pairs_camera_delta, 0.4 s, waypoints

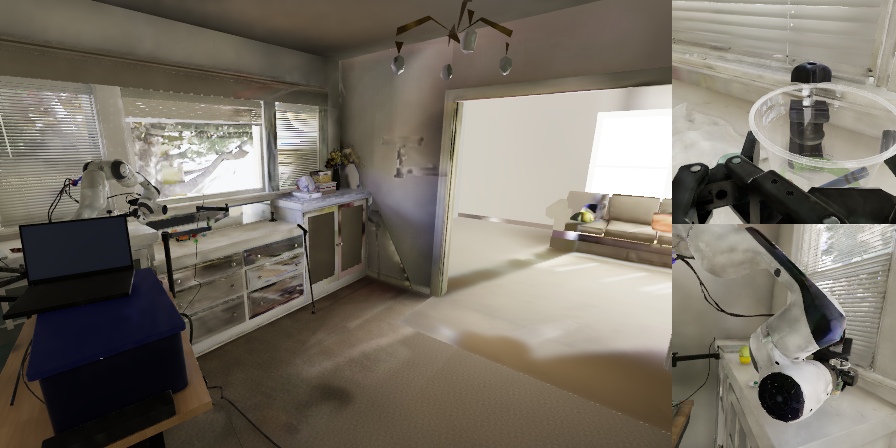R -1478 -64 2280, -97 9 21, 18 -25 95, 88. Camera 601, 0 -97 -25

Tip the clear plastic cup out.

position x=-1 y=-8 z=+0 rotation rx=-0.4 ry=+0.3 rz=+0.2 grip=+1
